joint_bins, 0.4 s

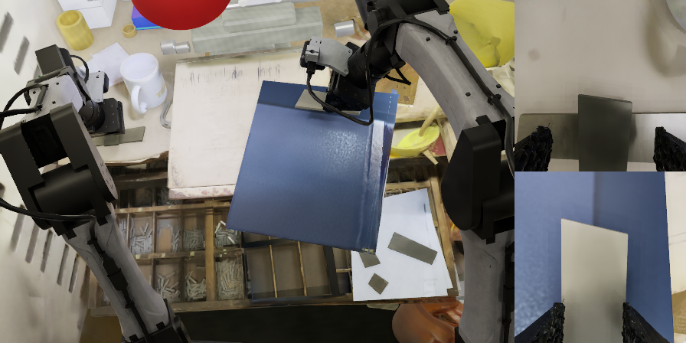R joints 18 122 118 -69 -23 -58, 429 -15 160, 12 46 -88, 98 -19 4, 37. L joints 28 122 93 -38 7 16, 446 444 43, 39 6 -92, 18 -98 1, 61. Camera -111 24 816, 51 11 -86, 7 -99 -8

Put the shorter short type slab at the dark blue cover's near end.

128 130 125 129 127 125 0 128 128 128 128 128 128 162
